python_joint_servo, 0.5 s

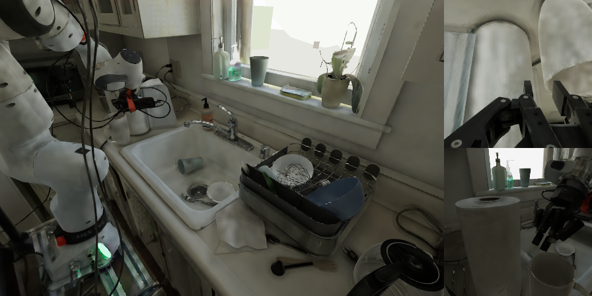R joints 36 -10 11 -143 61 151 -84, 341 428 170, 3 62 -79, -99 13 6, 25. Camera 4 -594 577, 58 61 -54, 73 -69 -1
arm.servo_j([0.627, -0.181, 0.193, -2.499, 1.060, 2.631, -1.459])
arm.gripper.move(0.025)

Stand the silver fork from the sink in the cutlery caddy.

arm.servo_j([0.556, -0.290, 0.132, -2.618, 0.932, 2.561, -1.460])
arm.gripper.move(0.026)
